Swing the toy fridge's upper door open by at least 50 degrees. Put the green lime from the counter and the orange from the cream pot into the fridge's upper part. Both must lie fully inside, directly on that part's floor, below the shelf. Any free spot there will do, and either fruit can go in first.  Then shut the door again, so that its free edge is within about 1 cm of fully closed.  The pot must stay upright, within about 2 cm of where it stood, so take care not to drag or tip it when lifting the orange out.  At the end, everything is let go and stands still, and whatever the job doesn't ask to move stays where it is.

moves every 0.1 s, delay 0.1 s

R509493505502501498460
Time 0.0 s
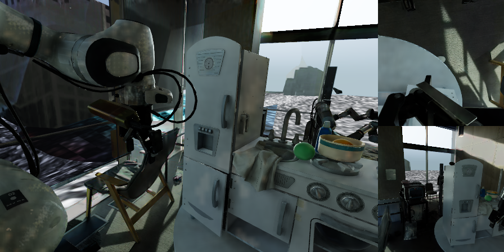C513 R465556377498598518419488557089e404481263

R517486510504502496460
R534472519507503491460
R548461526510504488468
R559454531511505486477
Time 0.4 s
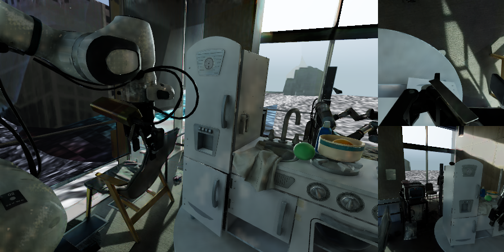C513 R469553380502597523419488558064e404481264

R564451533511506485486
R567450534511506485495
R568450535511506484500
R568450536511506484500
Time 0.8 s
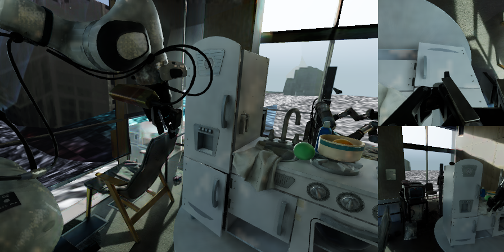C513 R485539389518592535421492561045e404477269

R568450536512506484500
R567450536511506485500
R566450535511506485500
R561455532510506487500
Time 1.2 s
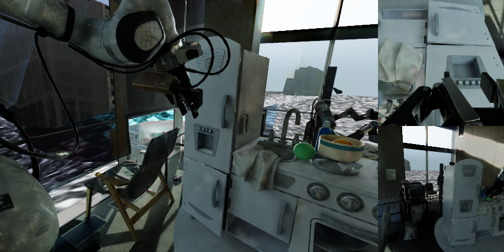C513 R503524399534582545424496564045e407472277

R555459530509505488500
R545468524507505490500
R536474520506504492500
R524483513504503495500
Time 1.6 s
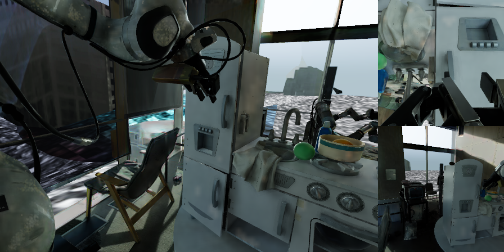C513 R517513406545574551426499567045e411468285

R516488508502503497500
R510492504501502498500
R508493502500502498500
R507493501
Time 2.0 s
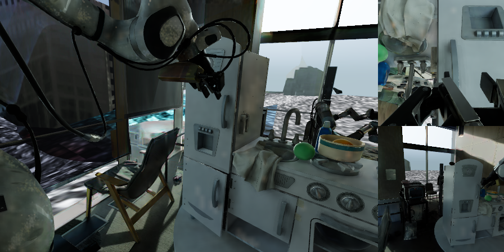C513 R520511409546572552426499568045e413467287

R507494501
R506495501
R504498501
R502499501
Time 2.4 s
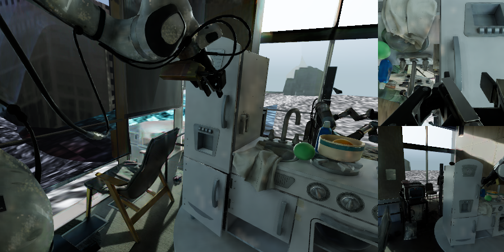C513 R522510409548571551427500568045e413467288

hold
hold
hold
hold
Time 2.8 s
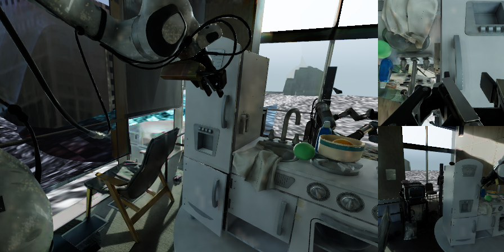C513 R522510409548571551427500569045e414467289

hold
R504508506
R509515511
R516526519
R521534524
R522536526
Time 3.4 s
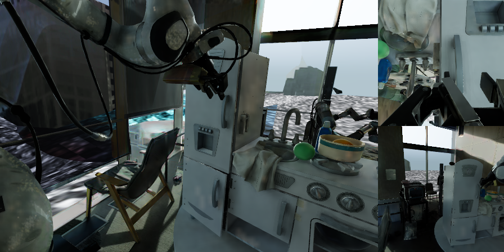C513 R525513412549571552427500569045e416465292

R522534525
R519527522
R517520519
R513513514
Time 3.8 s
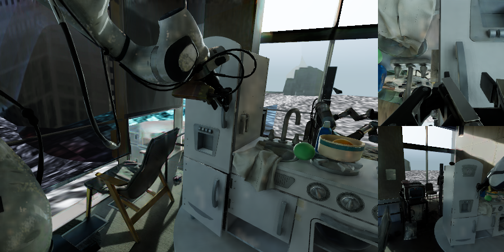C513 R530524418548571551427500569045e423463300

R510509511
R506504507
R503501504
R501500502
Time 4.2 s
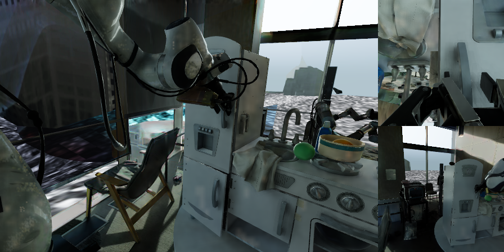C513 R533527422548571551427500569045e427463304

hold
R500500500501500500460
R501500500500500500460
R500501500500500500460
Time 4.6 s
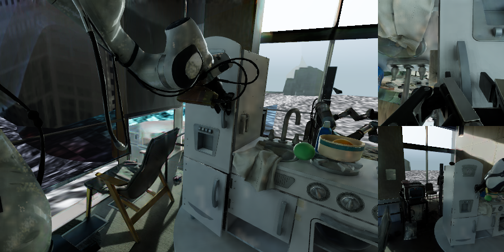C513 R533527422548571551427500569038e427463305

R500501499500500500467
R500501499500500500476
R500501500500500500485
R499501501500500500488
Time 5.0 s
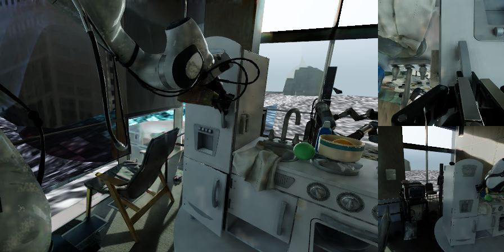C513 R534527422549571551428500569013e427463305

R499501501500500500487
R499501501500500500487
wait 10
R494501497500503500490
R489501492500506500490
R477501484500513500490
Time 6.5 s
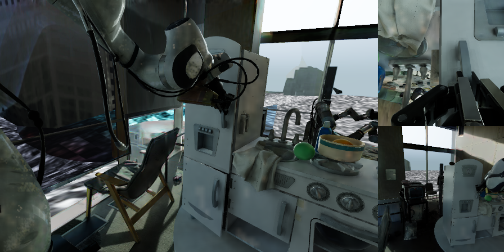C513 R534527422550571550429500570013e426463305

R465501476500519501490
R448501468500527501490
R435501464500532501490
R425501467500535501490
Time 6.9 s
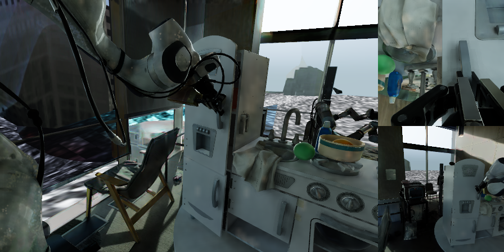C513 R527527417558570540443500582013e416464305

R419501471500537500490
R417500480500537499490
R418500488500536499490
R421500498501535499490
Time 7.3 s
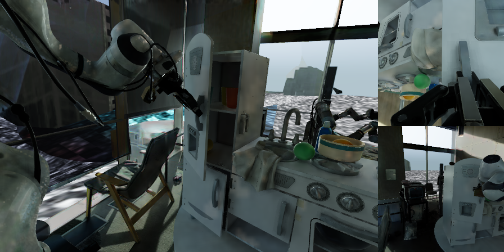C513 R506527409569571515478501598013e394471304

R425500505501536501490
R429500513501536503490
R432500518501536504490
R435500525501537505490
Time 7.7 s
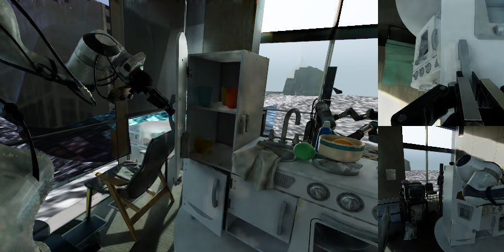C513 R484527411574567490514500599013e383478310

R436500530502537506490
R439500537502538507490
R441500542502538508490
R449500545503536508490
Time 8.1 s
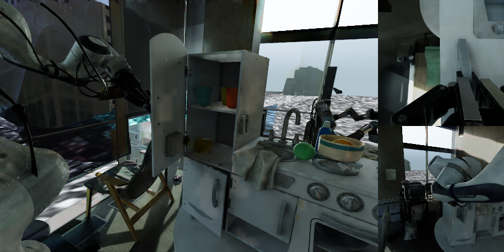C513 R466527419567566465548497588013e383481329

R455500546503533508490
R466500540502527507490
R474499536500521505490
R482499528499514503490
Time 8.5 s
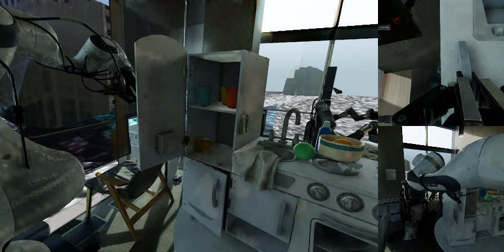C513 R454527430549570449574498567013e390488352

R488499521499509501490
R493499515499504501490
R496499510
R497499508499500501532
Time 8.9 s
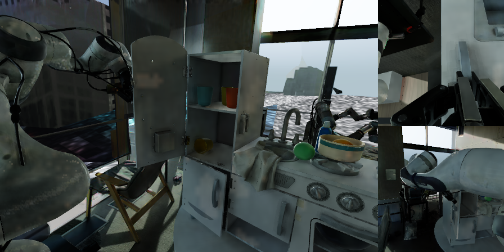C513 R451527435542571444581499559013e395494362

R498499507499500501532
R498499507499499501532
R495500504498499502523
R493500499498499502515
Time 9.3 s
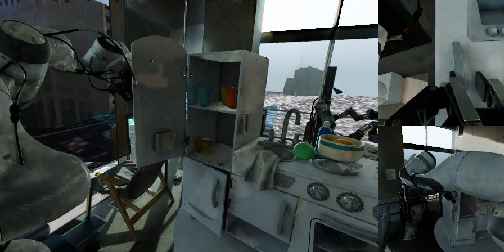C513 R452527437543571444581497558035e396495365

R493499497498499502506
R495498497
R498498496
R500498497
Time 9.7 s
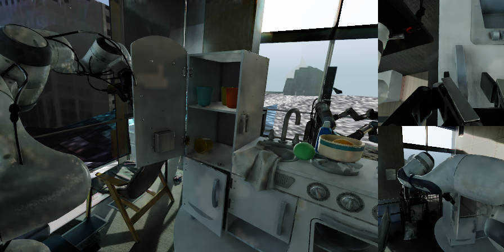C513 R450528438542570443581499559046e396497366

R500499497
R500500498
R499501498
R499502498
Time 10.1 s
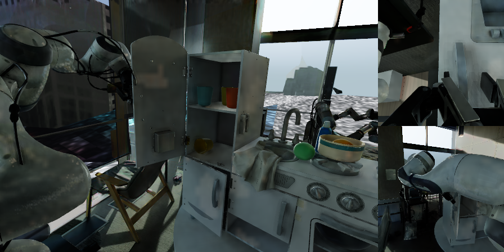C513 R451527437542571443581500559046e396497366

R499502498
R500502498
R501502499
hold
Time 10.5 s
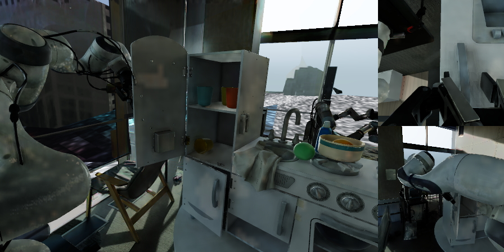C513 R450527437542570443580500559046e396497366

hold
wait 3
R491495509
R482490517501498500500
R470487513501489500500
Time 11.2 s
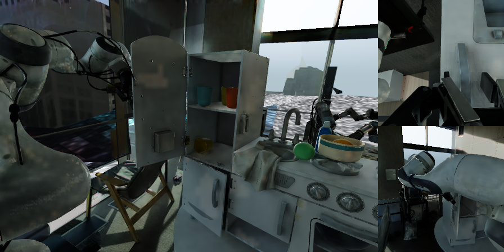C513 R450527437542571443580500559046e395497365

R463486507500480500500
R460490494500470501500
R462491482500464500500
R466494470500462502500
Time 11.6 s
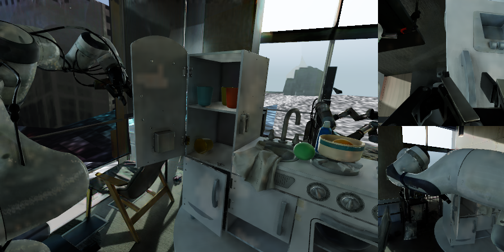C513 R439523440552572454567499574046e390495358

R471500463499461504500
R483506458498460506500
R492511456497460506500
R509514449497461507500
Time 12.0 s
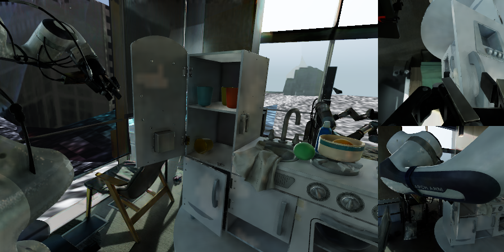C513 R428518431564573479535497594046e379485329

R514515460497471505500
R524514454497471505500
R543512454498473503500
R562507450499474502500
